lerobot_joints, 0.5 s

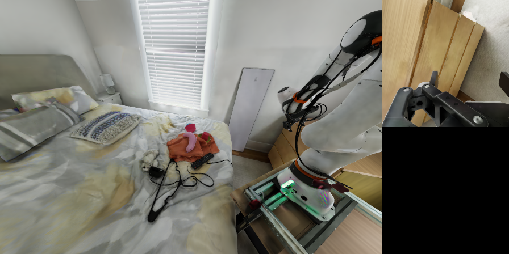R joints -27 4 -18 -143 -55 133 22, 239 -397 227, -42 -44 -79, 26 78 -57, 88. Camera -56 649 693, 75 -36 -56, -41 -91 3
{"j1.pos": -26.6, "j2.pos": 4.2, "j3.pos": -18.0, "j4.pos": -143.0, "j5.pos": -55.1, "j6.pos": 132.7, "j7.pos": 21.6, "grip.pos": 99}

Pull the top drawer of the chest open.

{"j1.pos": -28.4, "j2.pos": 20.1, "j3.pos": -21.3, "j4.pos": -133.0, "j5.pos": -64.6, "j6.pos": 138.2, "j7.pos": 33.6, "grip.pos": 99}
